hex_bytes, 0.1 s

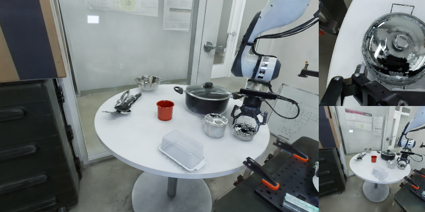R 397 432 644, -28 84 -46, -85 0 52, 80. Camera 449, 1 44 90, 100 -2 0

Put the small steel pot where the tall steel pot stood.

80D7FC7EC80080080027F
